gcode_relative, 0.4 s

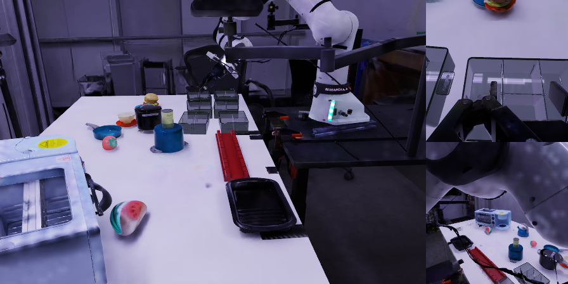R 485 -524 75, 74 10 -67, 14 -99 1, 64. Camera 500 1313 534, -4 -92 -38, -100 5 0

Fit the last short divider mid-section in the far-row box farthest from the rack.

G91 G1 X-16.0 Y44.1 Z65.8 A-1.6 B13.3 C-0.7 S87.8
